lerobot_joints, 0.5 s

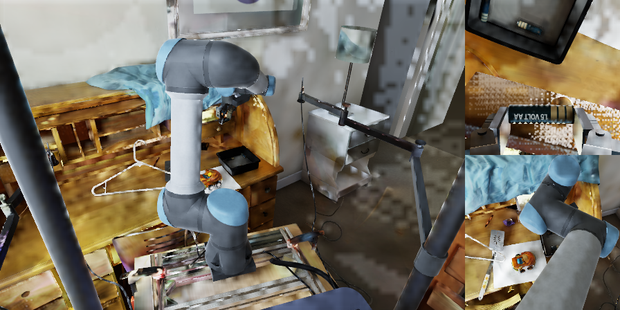R joints -211 -76 99 -124 -77 117, 616 -150 255, 26 11 -96, -54 84 -6, 46. Camera -622 163 816, 83 -23 -51, -27 -96 0
{"j1.pos": -211.2, "j2.pos": -75.6, "j3.pos": 99.4, "j4.pos": -123.8, "j5.pos": -76.6, "j6.pos": 116.5, "grip.pos": 54}

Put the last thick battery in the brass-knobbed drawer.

{"j1.pos": -206.6, "j2.pos": -75.5, "j3.pos": 92.6, "j4.pos": -123.0, "j5.pos": -74.8, "j6.pos": 137.6, "grip.pos": 7}
